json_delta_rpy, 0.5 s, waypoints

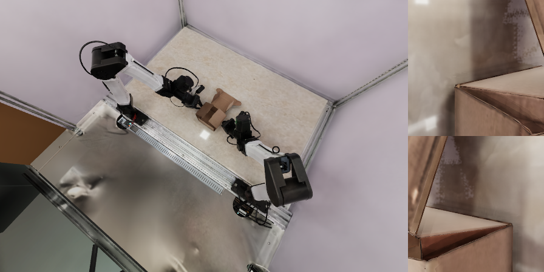R 241 -84 48, 33 70 -64, -2 -67 -74, 0. L 249 73 42, 26 -70 -66, -1 -69 73, 0. Camera -81 -171 819, 24 17 -96, 57 -82 0

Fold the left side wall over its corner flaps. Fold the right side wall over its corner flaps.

{"right": {"position": {"x": -0.9, "y": 2.3, "z": -3.6}, "rotation": {"roll": -0.4, "pitch": 0.5, "yaw": -0.1}}, "left": {"position": {"x": 2.6, "y": -7.0, "z": 9.8}, "rotation": {"roll": -0.8, "pitch": -0.5, "yaw": 0.4}}}
